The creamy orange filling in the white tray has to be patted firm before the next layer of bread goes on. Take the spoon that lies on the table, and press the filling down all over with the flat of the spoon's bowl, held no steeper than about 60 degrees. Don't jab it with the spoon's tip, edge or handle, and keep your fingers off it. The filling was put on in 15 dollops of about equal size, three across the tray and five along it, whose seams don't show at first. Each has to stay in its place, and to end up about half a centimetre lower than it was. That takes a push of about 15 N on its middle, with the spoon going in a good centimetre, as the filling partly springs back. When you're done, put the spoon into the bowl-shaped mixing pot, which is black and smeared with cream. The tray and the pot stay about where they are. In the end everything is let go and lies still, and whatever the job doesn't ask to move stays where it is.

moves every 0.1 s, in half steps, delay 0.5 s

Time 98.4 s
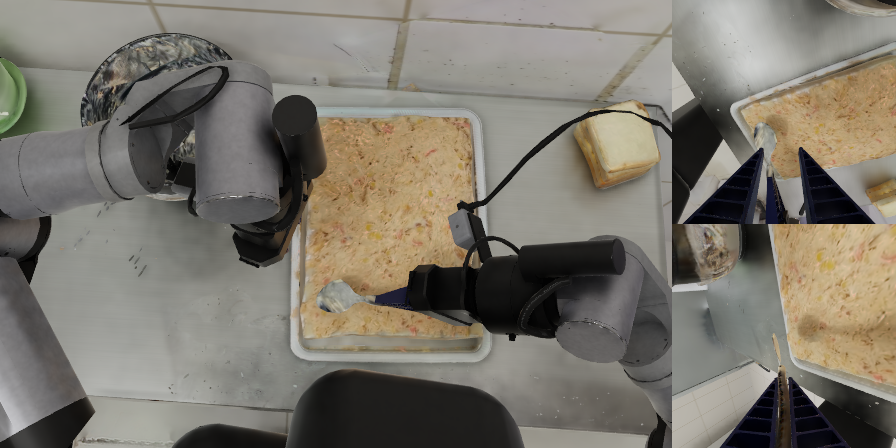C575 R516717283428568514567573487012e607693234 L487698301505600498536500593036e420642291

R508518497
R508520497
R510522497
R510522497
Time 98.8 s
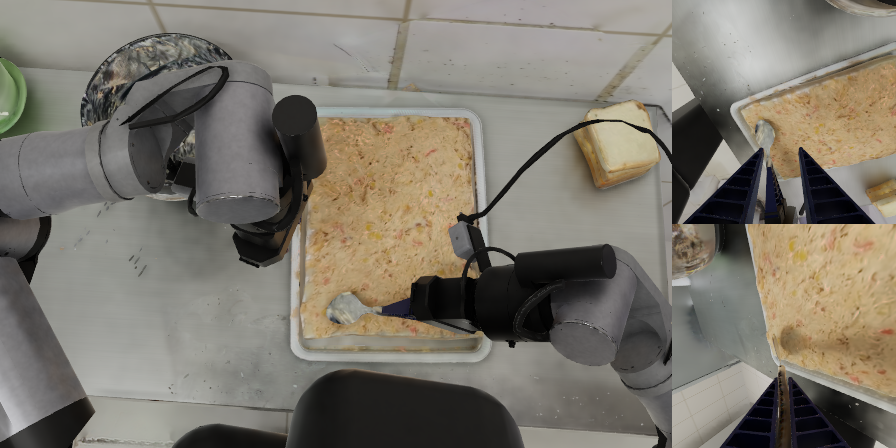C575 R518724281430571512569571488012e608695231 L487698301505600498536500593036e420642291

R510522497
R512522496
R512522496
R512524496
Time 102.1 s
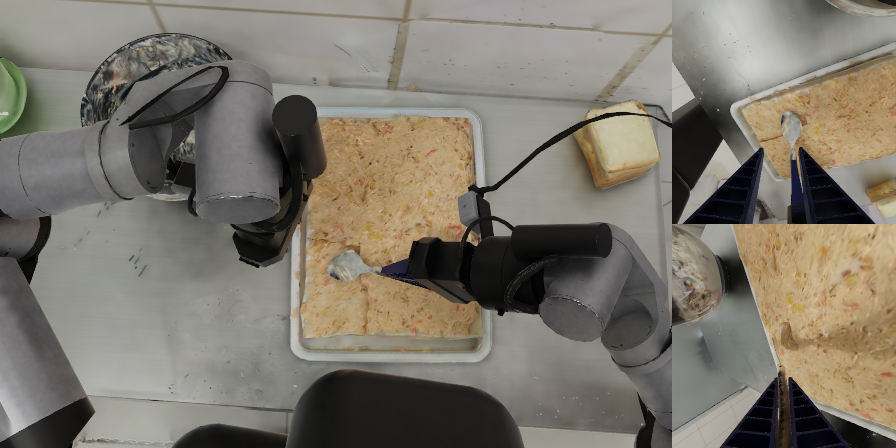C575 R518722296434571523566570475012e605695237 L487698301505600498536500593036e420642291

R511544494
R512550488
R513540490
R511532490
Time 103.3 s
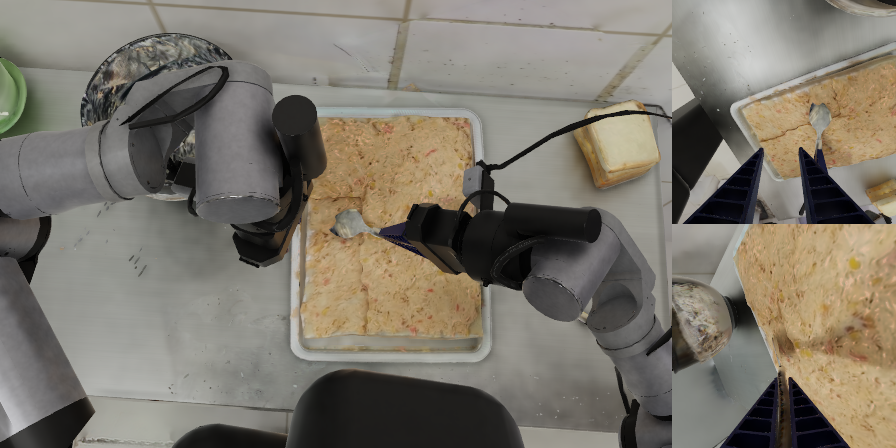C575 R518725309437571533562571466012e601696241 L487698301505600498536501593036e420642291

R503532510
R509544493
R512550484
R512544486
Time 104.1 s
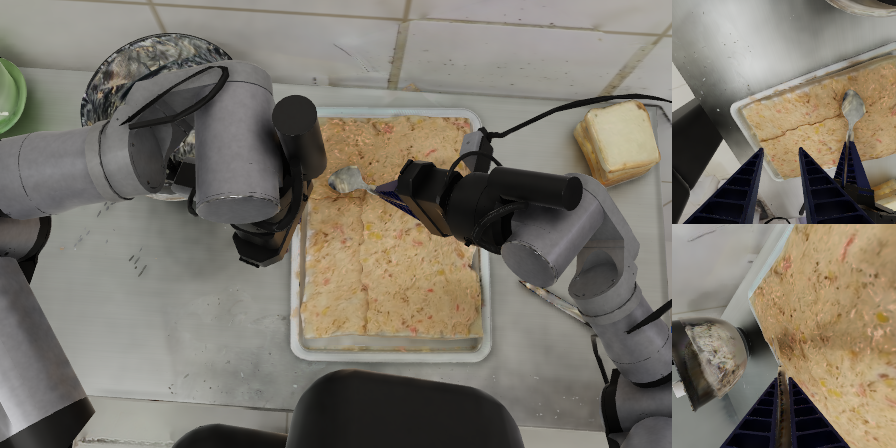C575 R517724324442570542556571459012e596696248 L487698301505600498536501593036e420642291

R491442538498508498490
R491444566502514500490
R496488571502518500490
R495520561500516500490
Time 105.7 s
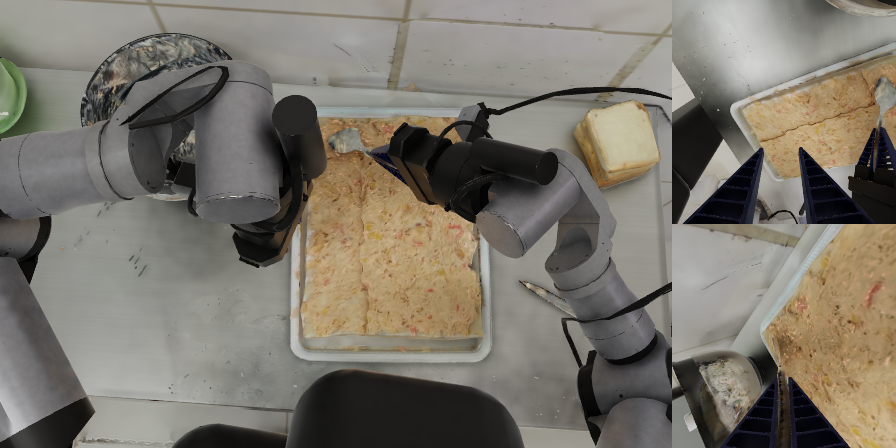C575 R516725338449570550550572451012e590695255 L487698301505600498536501593036e420642291

R509528489493500497490
R508530487493500497490
R508528487493500497490
R508528487493500497490
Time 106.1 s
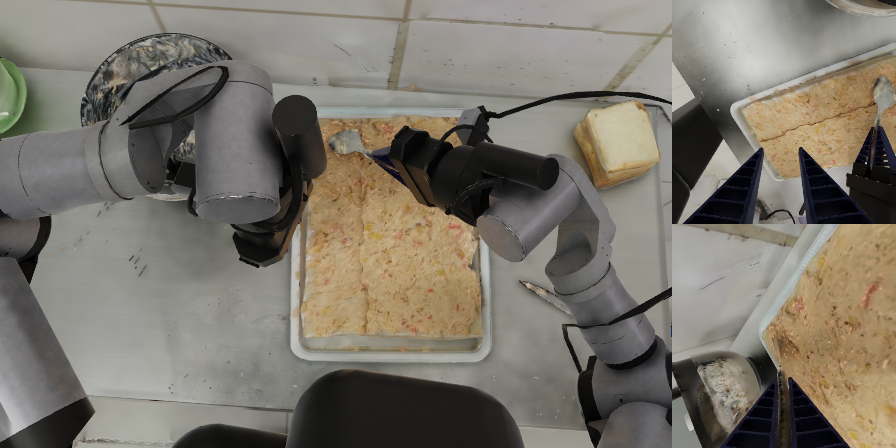C575 R516727338448569551549573452012e590696254 L487698301505600498536501593036e420642291

R509526489493500497490
R509526489493500495490
R509526489493500495490
R506526487493500495490
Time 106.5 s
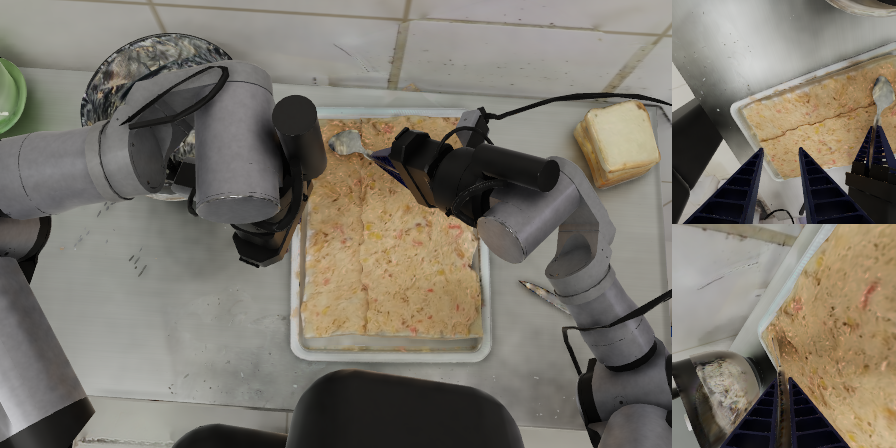C575 R516727338448568551549573452012e590697253 L487698301505600498536501593036e420642291

R506526487495500495490
R509526489495498495490
R509526489493498497490
R509526489493500497490
R506526487493500495490
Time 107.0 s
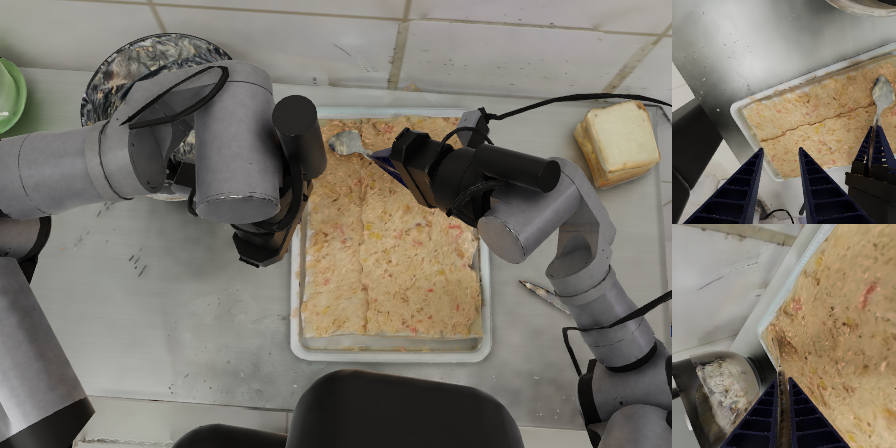C575 R516727338448568551549573452012e590697253 L487698301505600498536501593036e420642291

R506526487493500495490
R508530487493500495490
R508532485493500495490
R508532485493500495490
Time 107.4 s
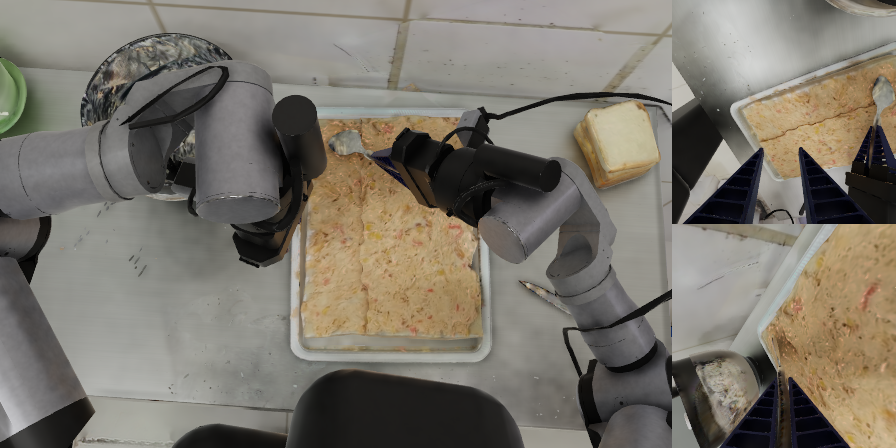C575 R516727338447568551549573453012e590697253 L487698301505600498536501593036e420642291

R508532487493500495490
R500492498493500495490
R491452509493500495490
R519446507
R549452507
R571464504
R545474502
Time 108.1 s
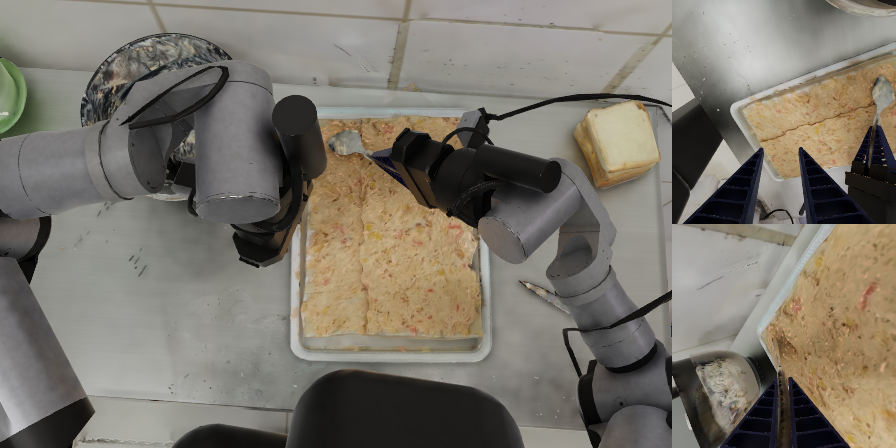C575 R516727338448569551549573452012e591696253 L487698301505600498536501593036e420642291

R547500501
R558520498
R573526502
R546536496
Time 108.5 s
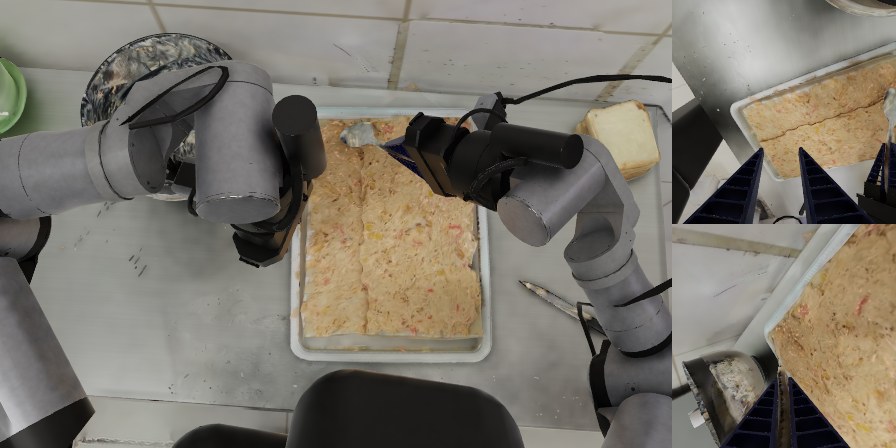C575 R522718339449571548551570450012e593691256 L487698301505600498536501593036e420642291

R523546489
R512552484
R510554482
R510544484
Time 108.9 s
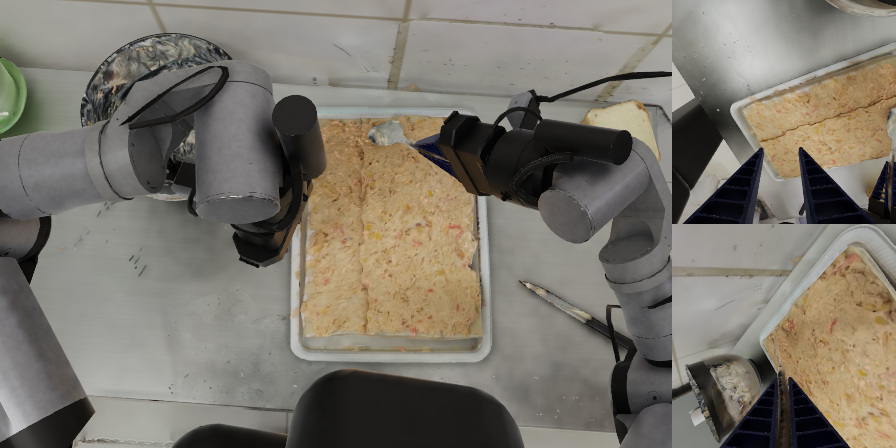C575 R532719338449571549551571451012e598690253 L487698301505600498536501593036e420642291

R508534485
R500490498495500497490
R491450509493500497490
R493436481497490496490
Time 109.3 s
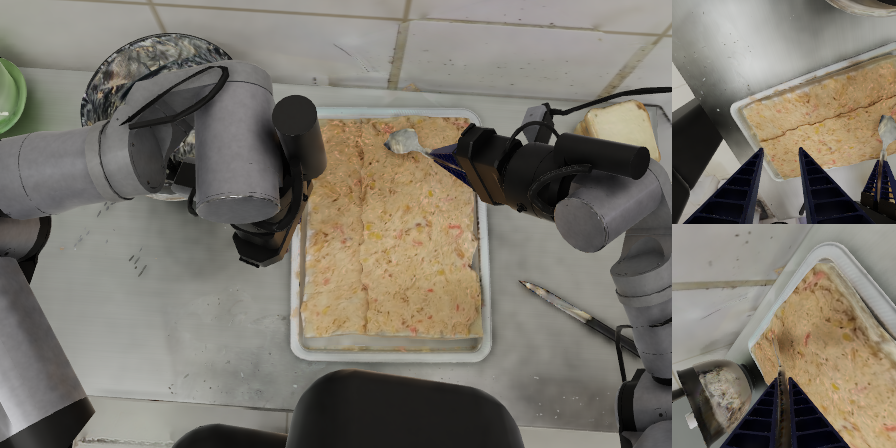C575 R537725338448569550550572452012e600693248 L487698301505600498536501593036e420642291

R501436449502484498490
R507482436500482498490
R505520439500482500490
R506526457500490500490
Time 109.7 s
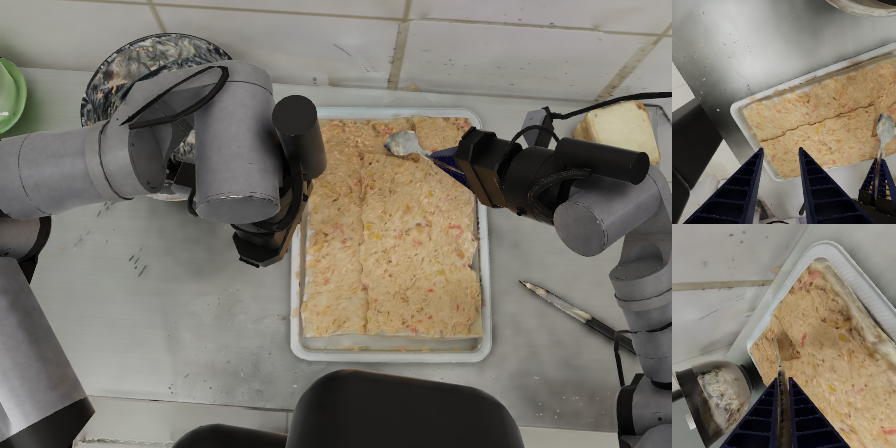C575 R537725337449570549550571451012e600693247 L487698301505600498536501593036e420642291

R509530479
R510540488
R514550486
R512548486
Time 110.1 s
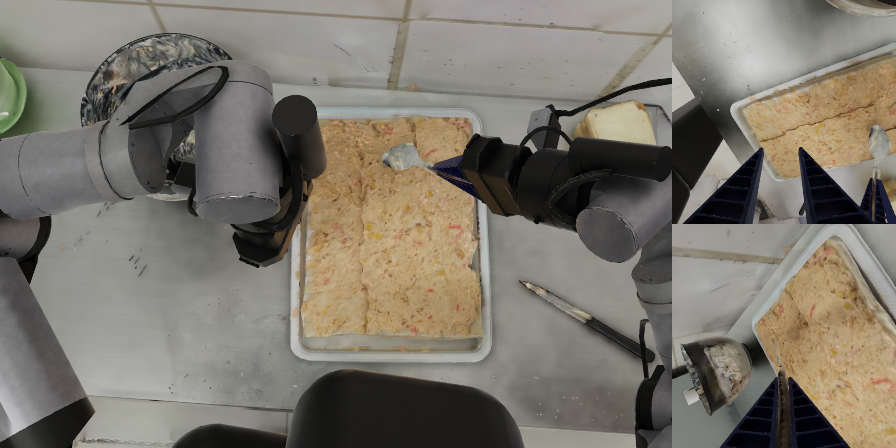C575 R536717328444571543556571456012e604690246 L487698301505600498536501593036e420642291

R510540488
R510532488493500497490
R500492498493500497490
R491454507493500497490
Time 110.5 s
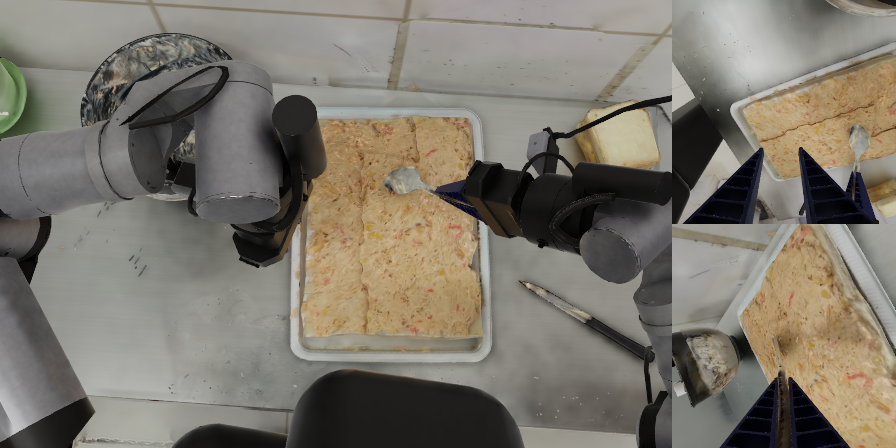C575 R538723323442570542557571459012e605693240 L487698301505600498536501593036e420642291

R493440479497492496490
R499442450502484500490
R505486437502482500490
R505524439502484498490
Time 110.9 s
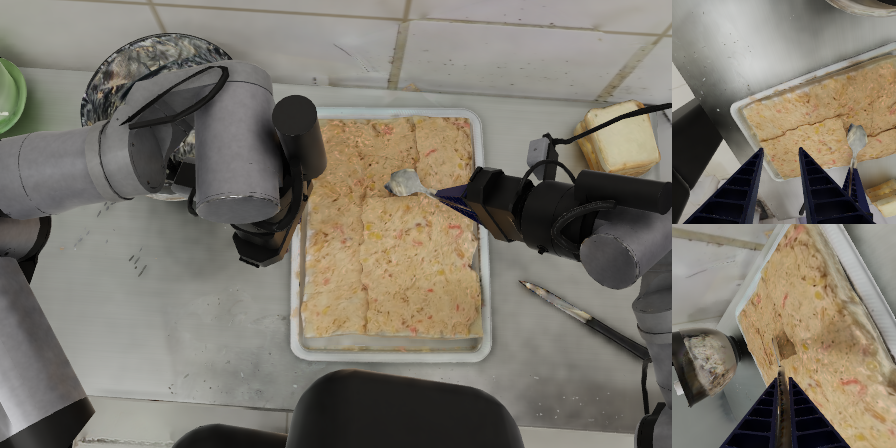C575 R538725323442569543556572460012e605694238 L487698301505600498536501593036e420642291

R502528457498490498490
R507530481
R514542488
R515546490
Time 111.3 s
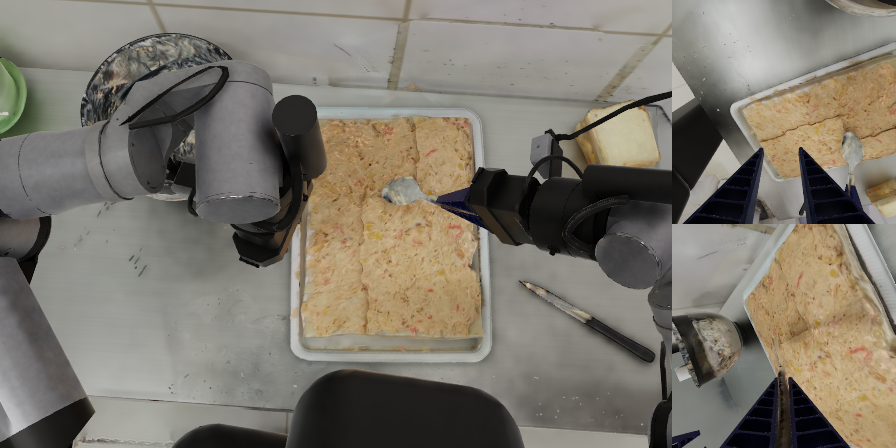C575 R537716316439570537560571463012e607690240 L487698301505600498536501593036e420642291

R513544490
R513536490
R513530490
R502492500
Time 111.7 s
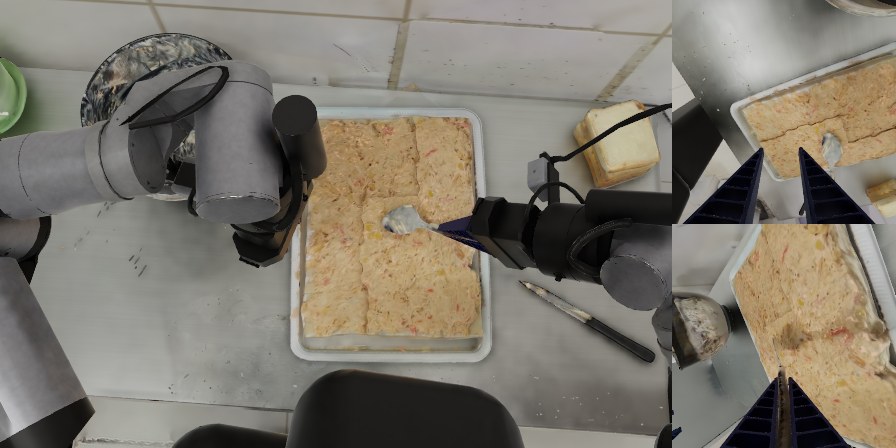C575 R538722309438571533563571467012e609692234 L487698301505600498536501593036e420642291

R491456507
R493442479499490496490
R497442448502480500490
R505486437502480500490
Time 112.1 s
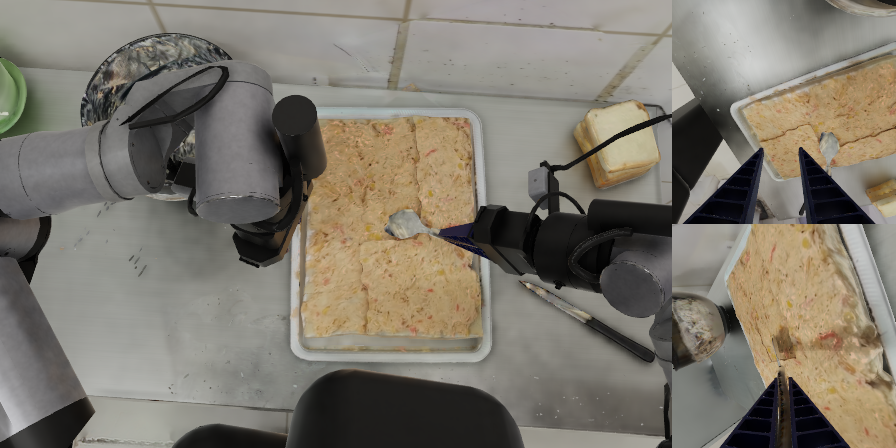C575 R539726308436569534561572468012e609693231 L487698301505600498536501593036e420642291

R505524439502480500490
R502526459498488500490
R508530485
R515542490
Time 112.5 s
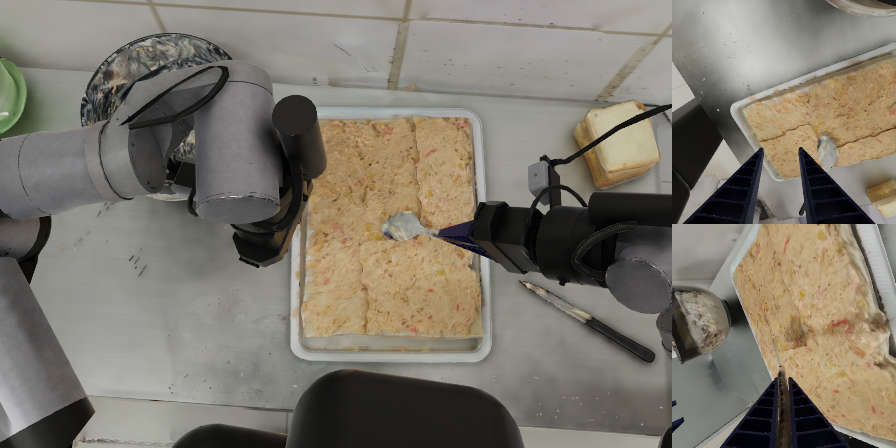C575 R538718305436571530564571469012e610691233 L487698301505600498536501593036e420642291

R515546490
R511538492
R511530492
R511526492
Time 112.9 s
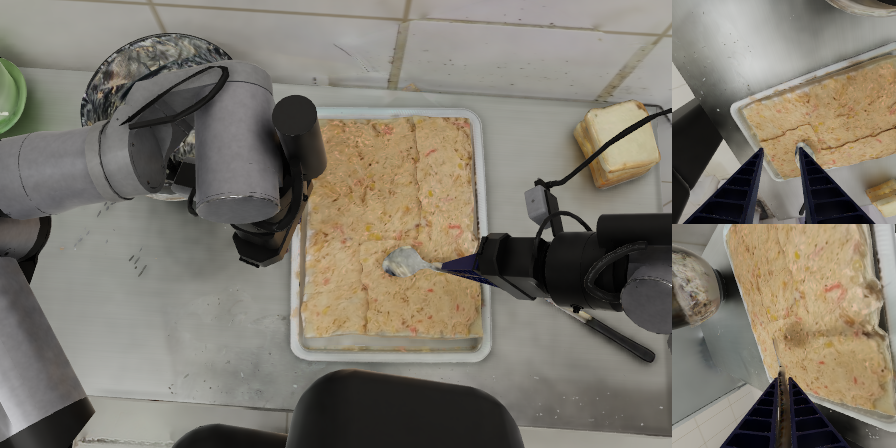C575 R538720295433571523567571477012e612691228 L487698301505600498536501593036e420642291

R500488500
R489454506495500495490
R491442477499490496490
R494448446502480500490
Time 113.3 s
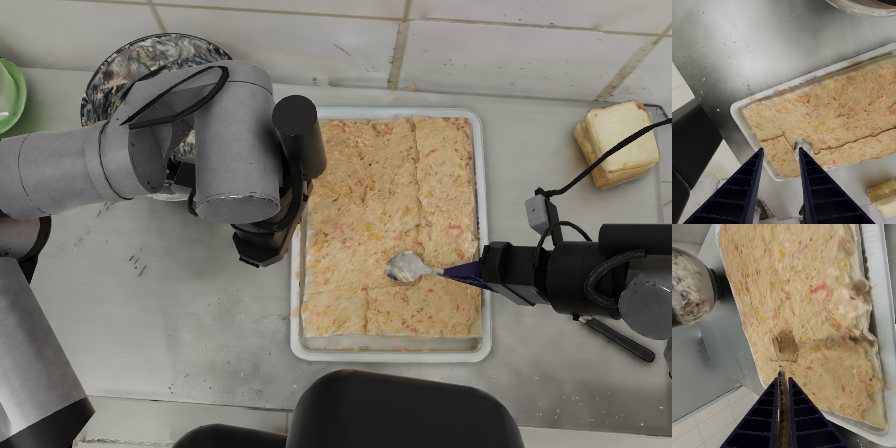C575 R540726295432569524565572478012e611693224 L487698301505600498536501593036e420642291

R501492439502480500490
R502528441502480500490
R502528457498488498490
R507530481
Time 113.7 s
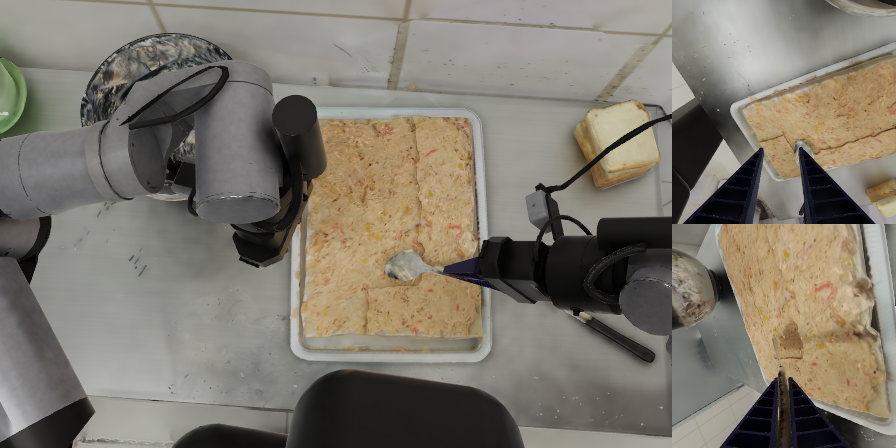C575 R539721294433571522567571476012e612691226 L487698301505600498536501593036e420642291

R513544492
R513546492
R513542492
R513534494
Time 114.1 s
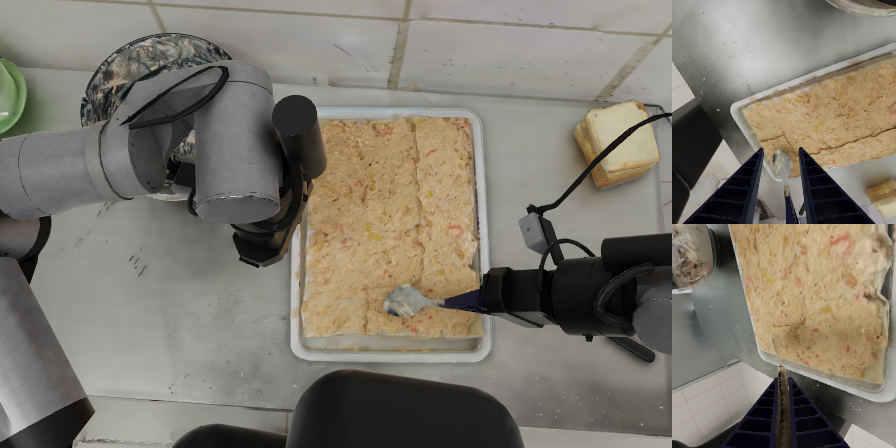C575 R539720283430571513569571487012e613690222 L487698301505600498536501593036e420642291

R511526494
R500488498
R488454502
R516450502
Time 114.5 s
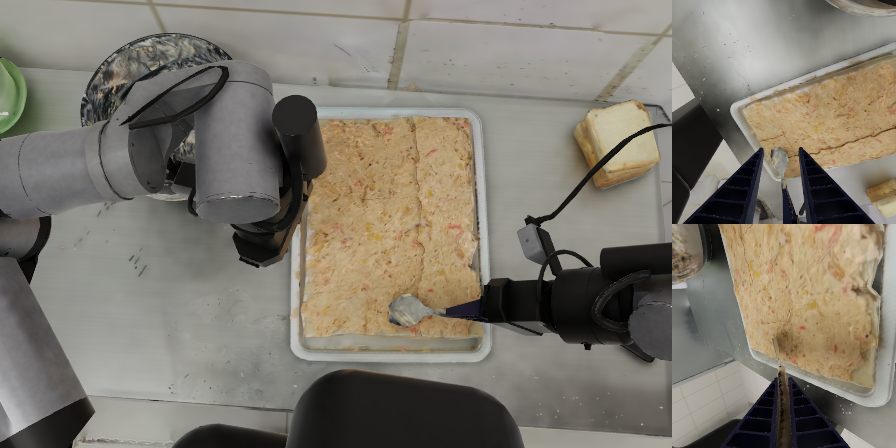C575 R540726281430570513569572488012e613692219 L487698301505600498536501593036e420642291

R551460503
R569470502
R543482502
R545508502
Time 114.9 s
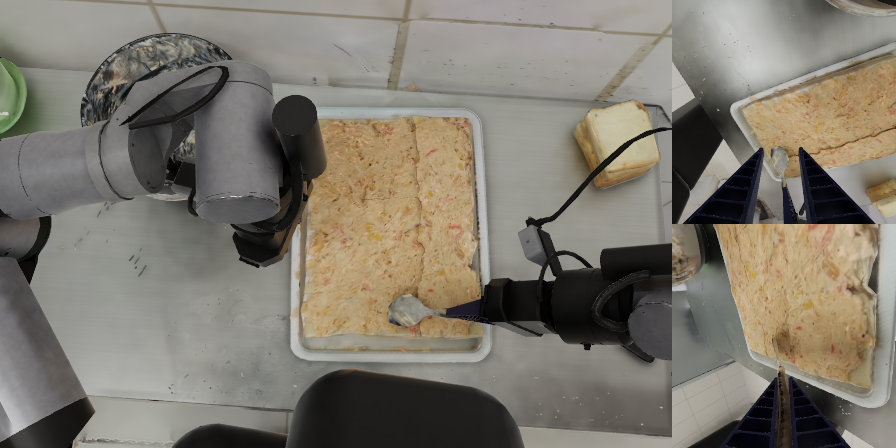C575 R540725281430570512569571486012e613691218 L487698301505600498536501593036e420642291

R556524498
R561526500
R542516500e510482482
R524522499e508486485
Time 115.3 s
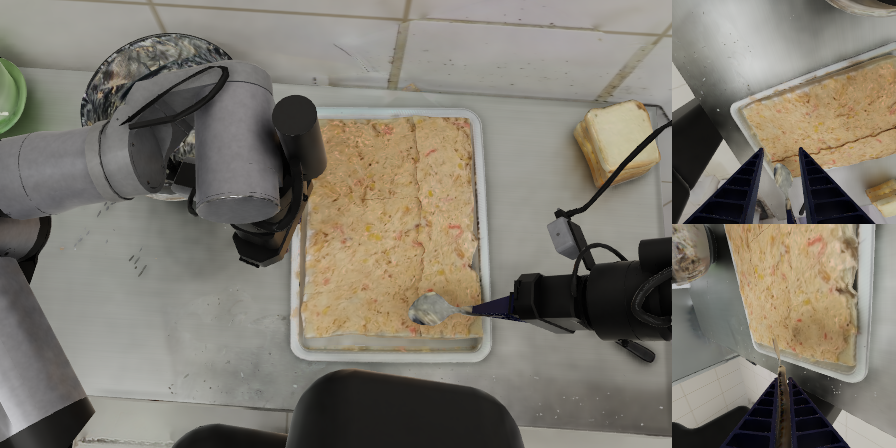C575 R548717281431571512570570487012e616686219 L487698301505600498536501593036e420642291

R516530496
R509530493
R507522495
R507520495
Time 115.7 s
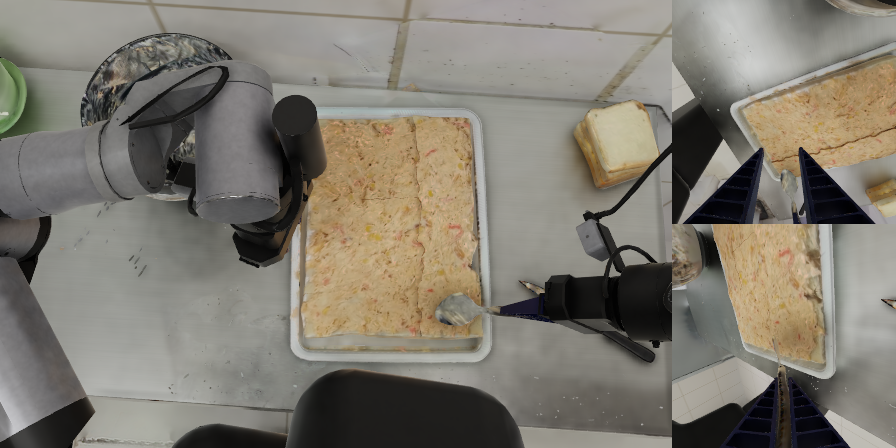C575 R558721281431571512570570488012e617685215 L487698301505600498536501593036e420642291

R508520497
R508520497
R509522495
R509522495
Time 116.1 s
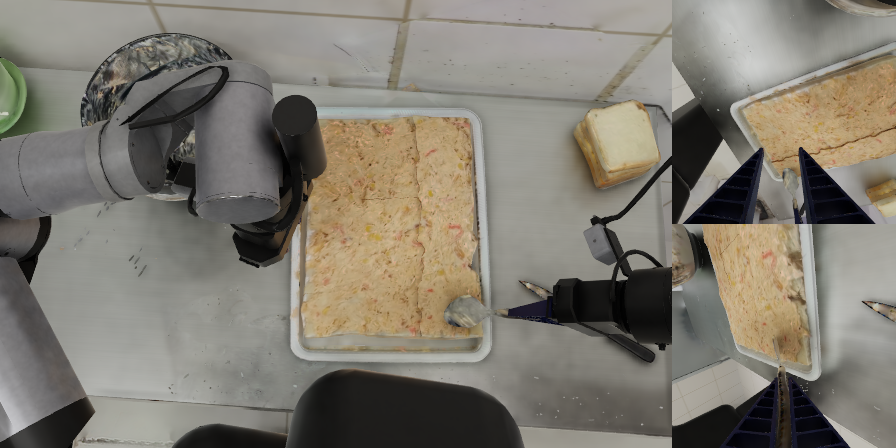C575 R561725281430571512570571488012e617684213 L487698301505600498536501593036e420642291

R509518495e503492493
R509520495e505492495
R511522494
R511520494
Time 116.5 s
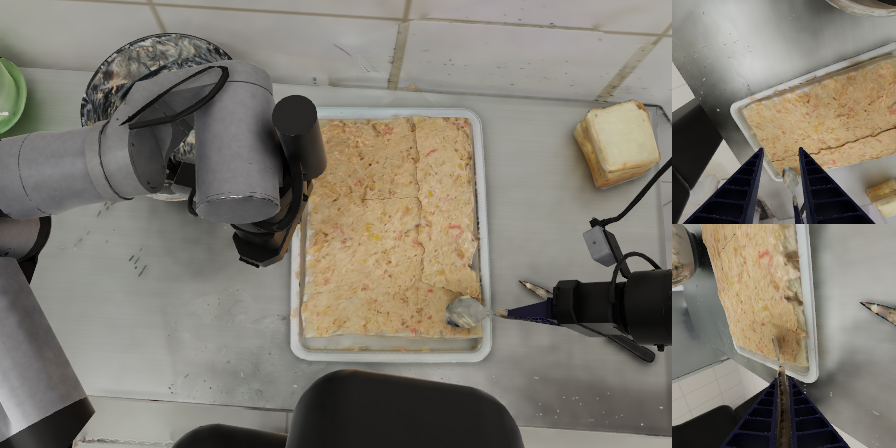C575 R561727281430570512569572488012e617685213 L487698301505600498536501593036e420642291

R509518495
R509516495
R509516495
R509516495
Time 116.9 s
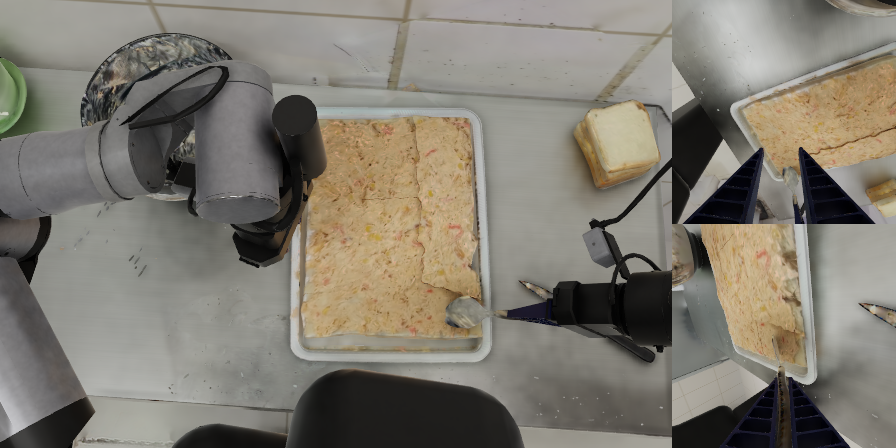C575 R561728281429569513568572488012e617684212 L487698301505600498536501593036e420642291

R509516495
R509516495
R509516495
R498484498
R488454502
R490438530502506498490
R494438559502516500490
R498478569502520500490
R499516567502520500490
R497522537498512500490
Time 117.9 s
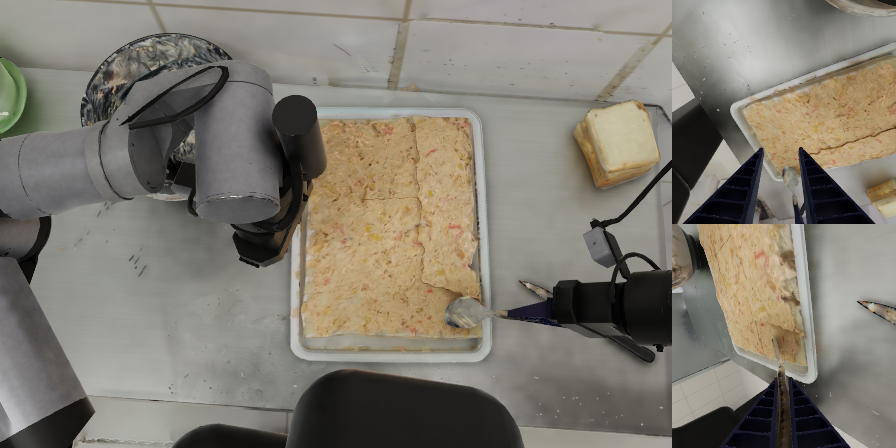C575 R561726280430571512569571486012e618684213 L487698301505600498536501593036e420642291

R505528507
R513542494
R515548490
R513542490
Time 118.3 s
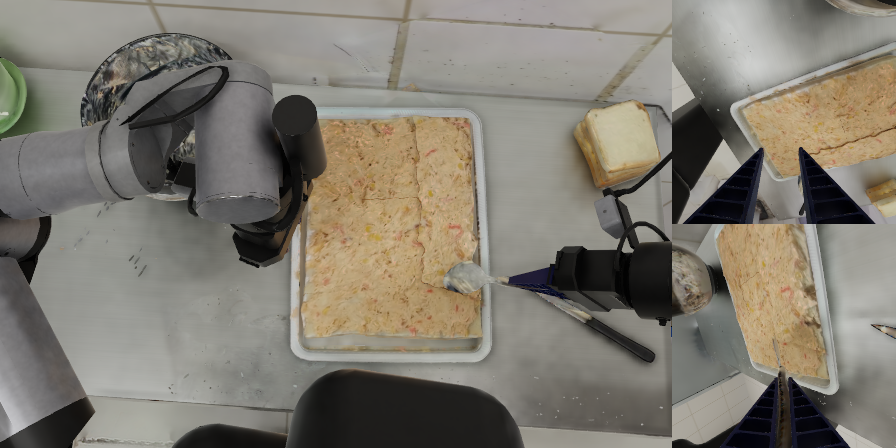C575 R560718292433571521568571479012e619681219 L487698301505600498536501593036e420642291

R513534492
R511526492
R500488498
R488452504
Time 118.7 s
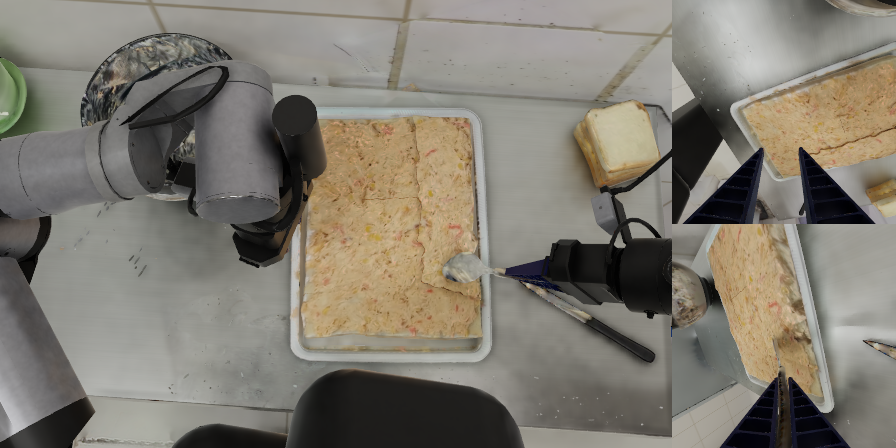C575 R561724294433570523567571477012e617684219 L487698301505600498536501593036e420642291

R489436534501508496490
R493438562504516499490
R497480567502518500490
R497520565500520500490
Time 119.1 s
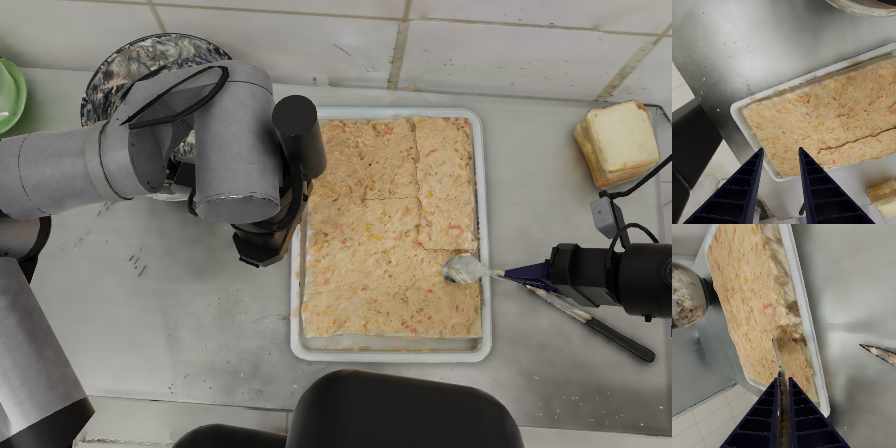C575 R561727294432569523565572477012e617685219 L487698301505600498536501593036e420642291

R495524537498512500490
R505530507
R513544494
R512550488
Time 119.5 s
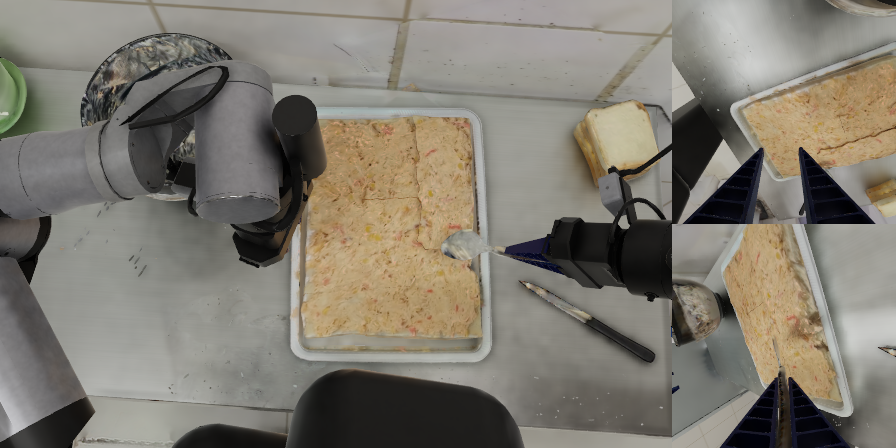C575 R559716302435571529564571471012e618682224 L487698301505600498536501593036e420642291

R512542488
R510534488
R511526490
R500488498
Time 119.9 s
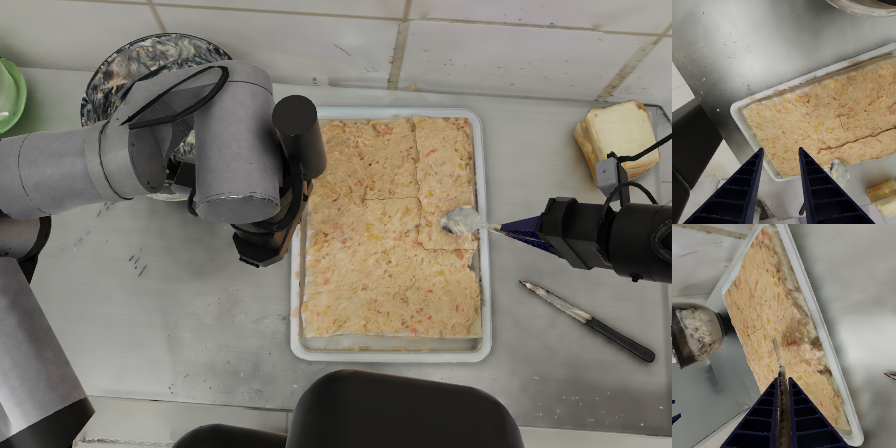C575 R559722309437571533562571467012e616684227 L487698301505600498536501593036e420642291

R491454505
R489440536499506496490
R491444564502516500490
R495486567502518500490
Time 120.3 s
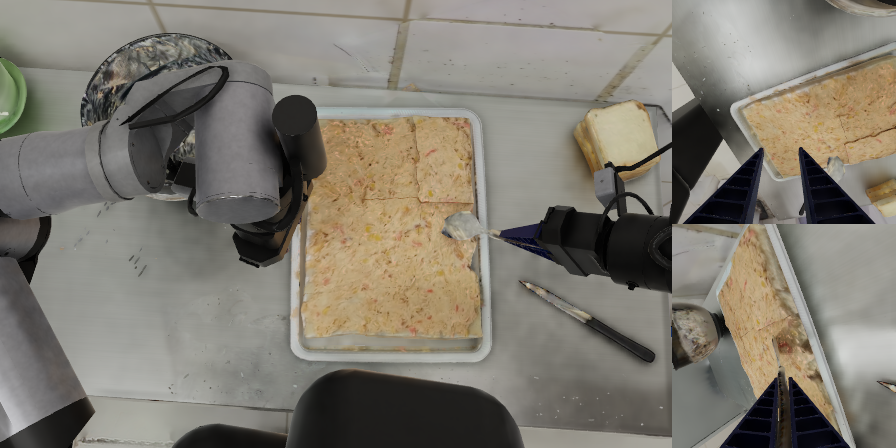C575 R560726308436569534561572468012e615686225 L487698301505600498536501593036e420642291

R497524563502516500490
R495530539498510500490
R503532510
R511542494
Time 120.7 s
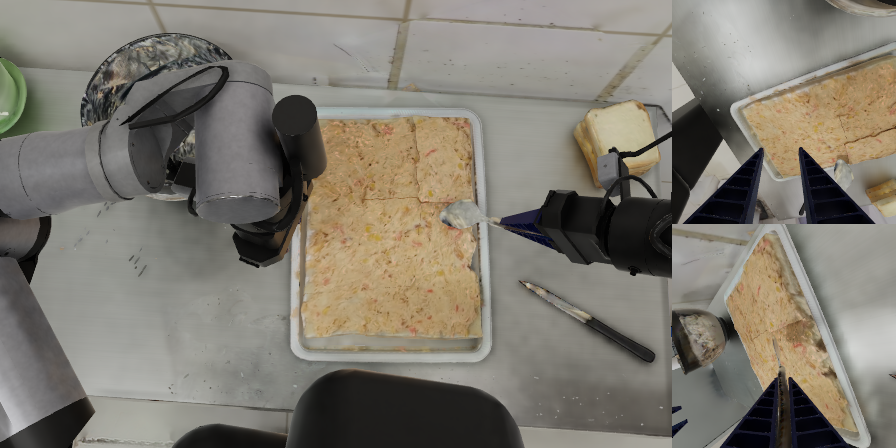C575 R559718313439571535561571463012e616683230 L487698301505600498536501593036e420642291

R512552486
R512548486
R512540486
R510532488
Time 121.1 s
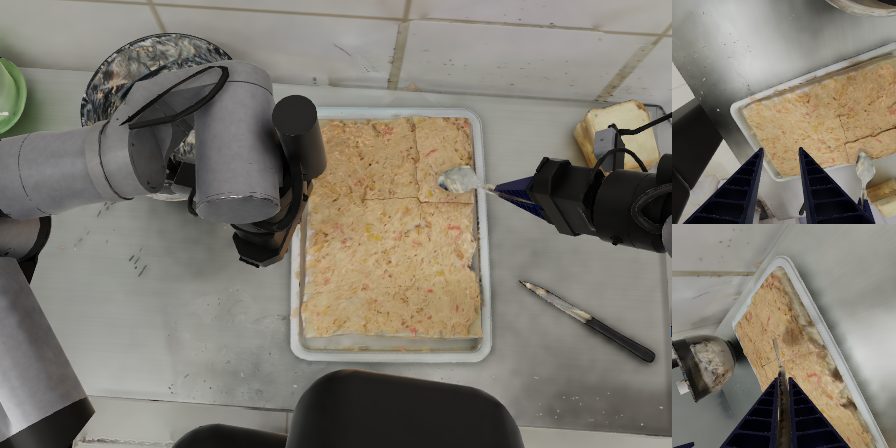C575 R558720323442571541557571459012e613684235 L487698301505600498536501593036e420642291

R500492498495500497490
R491454507495500497490
R491442536497506496490
R491442566500516498490
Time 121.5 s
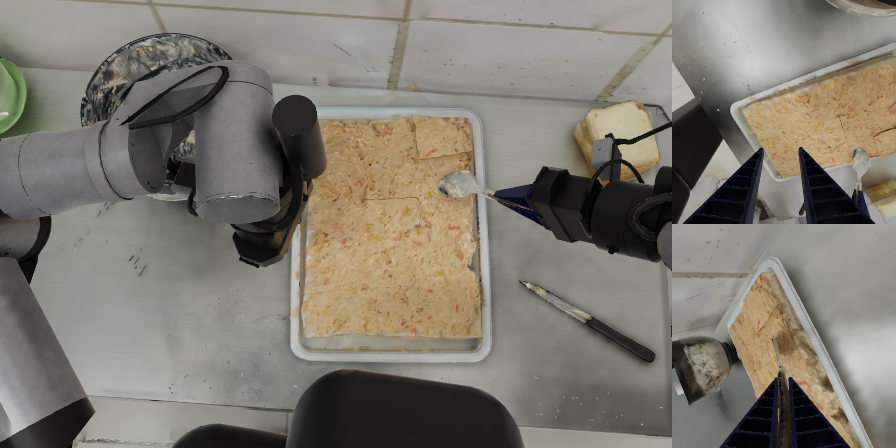C575 R559726322441569543556573460012e613687233 L487698301505600498536501593036e420642291

R493486568500518498490
R493522564502516500490
R496530541498510500490
R501532510
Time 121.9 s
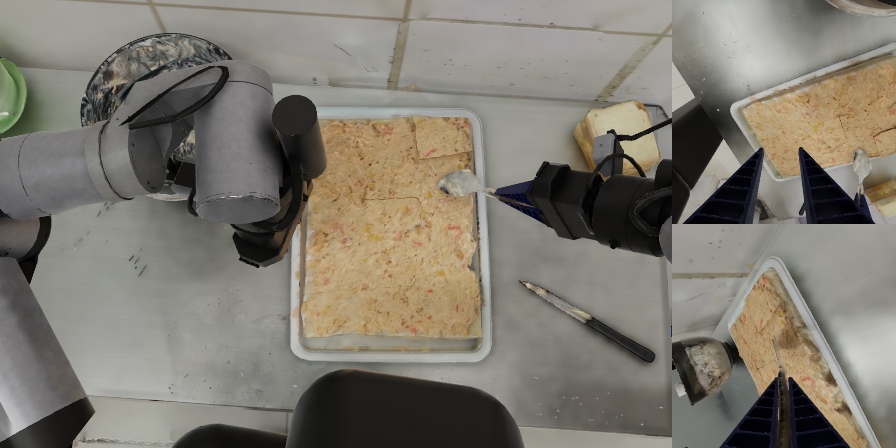C575 R559721324443571542556571457012e613685235 L487698301505600498536501593036e420642291

R509544493
R512556482
R512556482
R512546484
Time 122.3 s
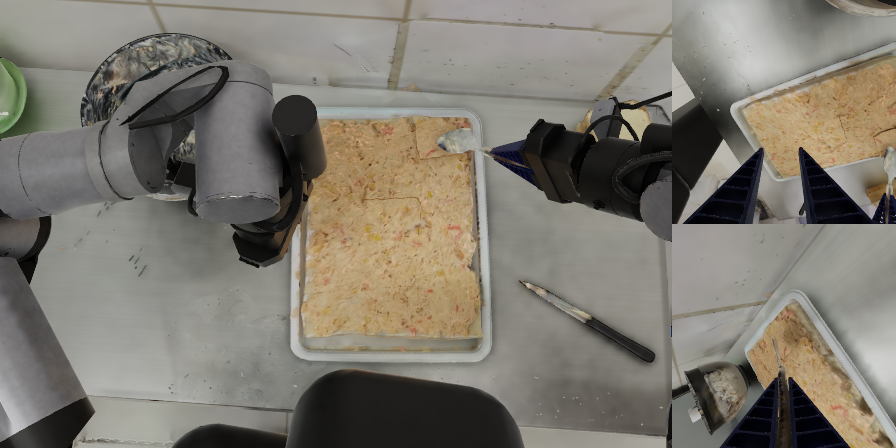C575 R557720337449571548551571451012e610684243 L487698301505600498536501593036e420642291

R510538484
R500492498493500497490
R491448509493500497490
R482428499
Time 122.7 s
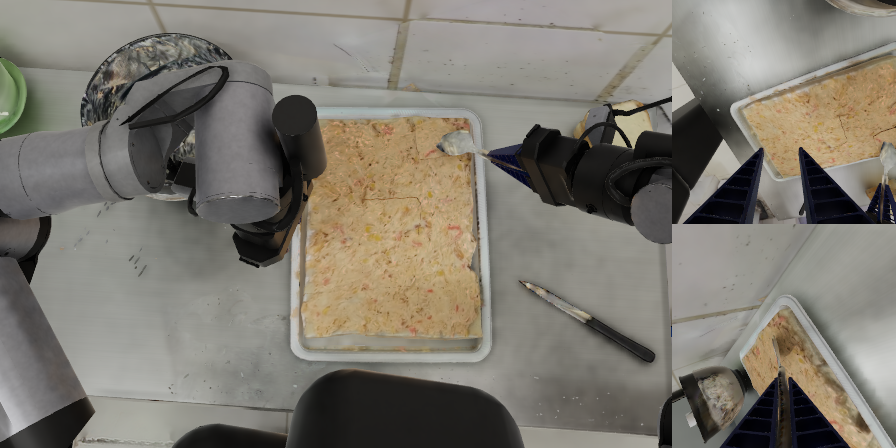C575 R558726337448569550550572452012e609687242 L487698301505600498536501593036e420642291

R474422486
R484456484
R495484497
hold
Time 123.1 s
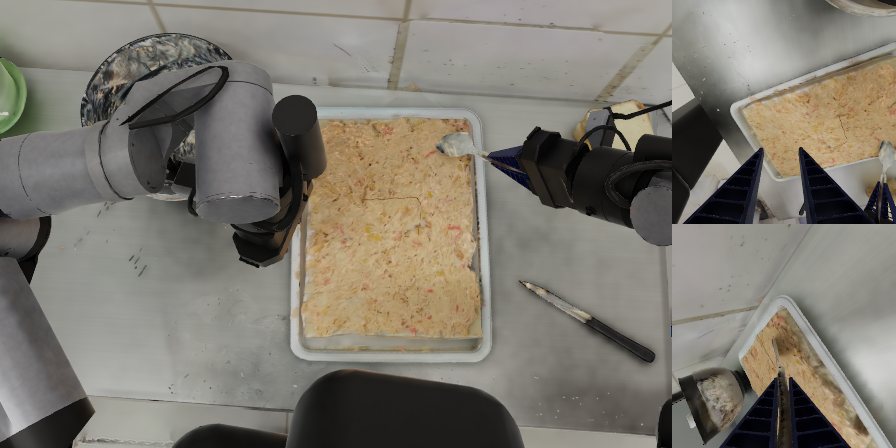C575 R558725337448570549550571451012e609687242 L487698301505600498536501593036e420642291

hold
R474498486505496503490
R447494471507492509490
R436494465508490513490
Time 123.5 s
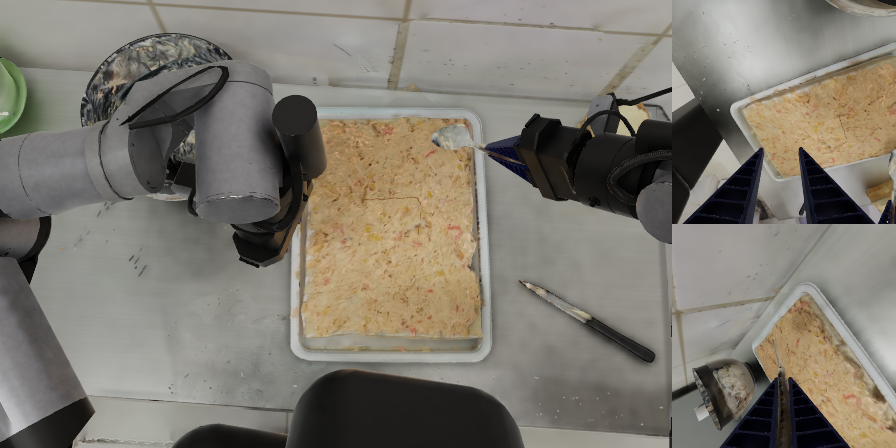C575 R554713335449571549550571451012e610682244 L487698301505600498536501593036e420642291

R438492464508490513490
R436492465508490513490
R436492465508490513490
R438492464508488513490
R438492464510488511490
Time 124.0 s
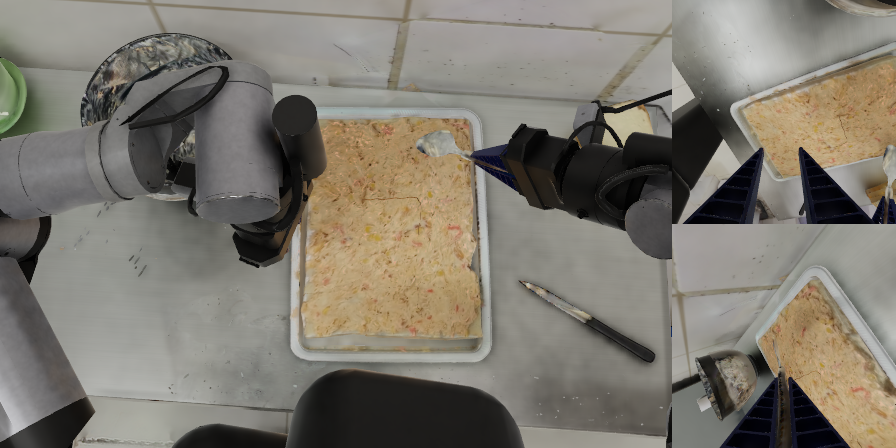C575 R547713332444567549549574455012e610685242 L487698301505600498536501593036e420642291

R439492466508490511490
R436494465508490513490
R436494463508490513490
R438494462508490511490
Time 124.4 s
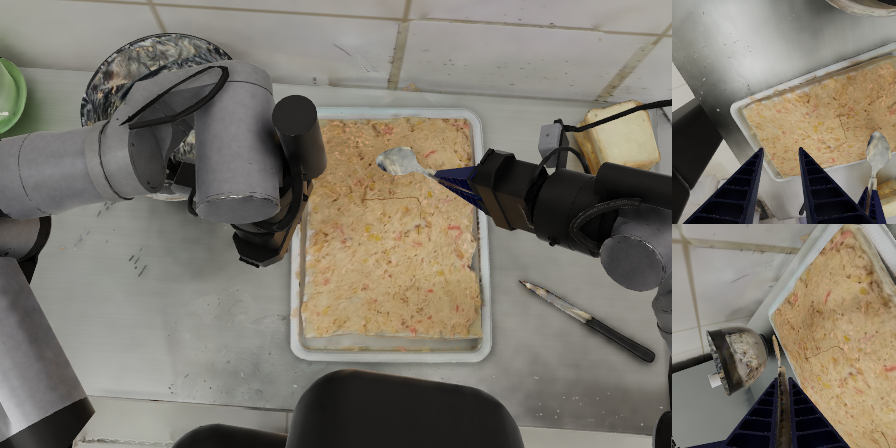C575 R534711325435558548545581463012e608691238 L487698301505600498536501593036e420642291

R438494464508488511490
R436494463508488513490
R436494463508490513490
R436492465508490511490
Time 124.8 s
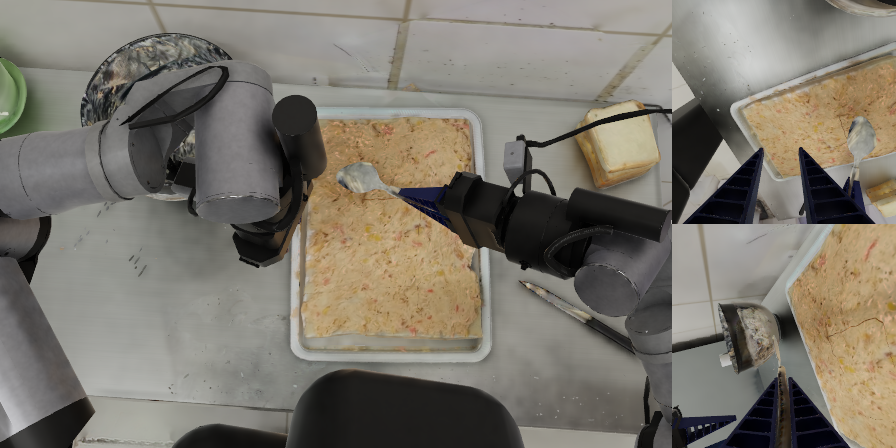C575 R522710318426549546540587471012e605696234 L487698301505600498536501593036e420642291

R436490465508490511490
R441490466508490511490
R464494477505494507490
R463464483503496506490
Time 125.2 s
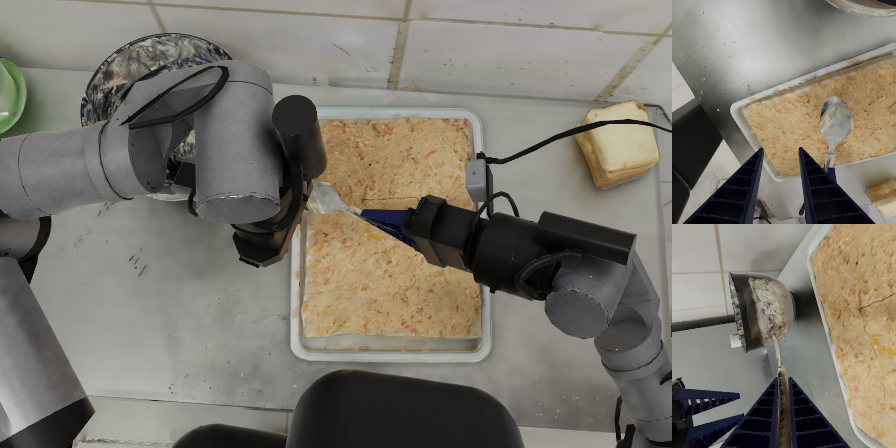C575 R509708311419540543534592480012e600702232 L487698301505600498536501593036e420642291

R449434483503494506490
R460440486505494503490
R487468496
R500490500
